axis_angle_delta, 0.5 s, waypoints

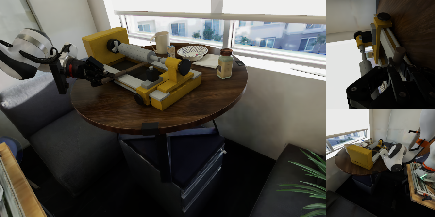R 521 14 62, 49 -83 -27, -4 29 -96, 20. Camera 218 -588 370, 54 59 -60, 67 -73 -11

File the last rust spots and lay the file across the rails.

position: -0.1 -0.1 0.0; rotation: 0.21 0.72 -0.66 0.6; gripper: 6.0
